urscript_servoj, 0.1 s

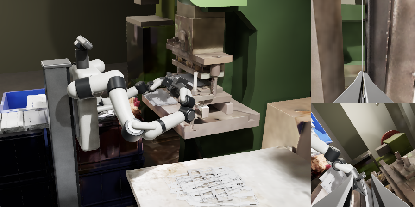R joints -11 49 -6 -111 48 -53 -77, 393 -110 404, -15 97 17, 53 -7 85, 23. L joints 3 20 -2 -126 -69 -2 -26, 600 151 306, 97 -26 0, 0 -1 -100, 1. Camera -335 -1691 915, 36 87 -34, 92 -38 0
servoj([-0.1961, 0.8497, -0.1101, -1.9432, 0.8395, -0.9166, -1.3437]) # right
rq_move(188) # right
servoj([0.0463, 0.3460, -0.0322, -2.2051, -1.2037, -0.0265, -0.4491]) # left
rq_move(252) # left

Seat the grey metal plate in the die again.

rq_move(186) # right
servoj([0.0462, 0.3506, -0.0255, -2.2043, -1.1914, -0.0333, -0.4594]) # left
rq_move(255) # left
